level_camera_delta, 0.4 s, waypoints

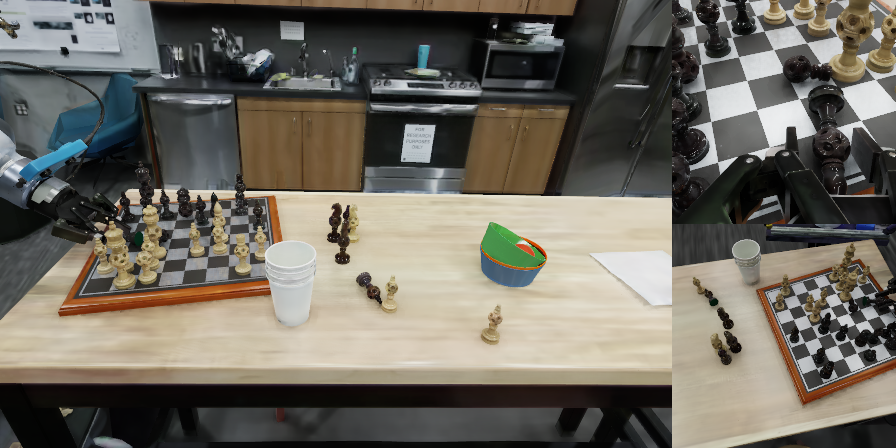R -426 445 716, 85 51 -10, -13 1 -99, 44. Camera 481, 1 49 87, 100 -3 0

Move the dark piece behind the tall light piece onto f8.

R498496494498501500501
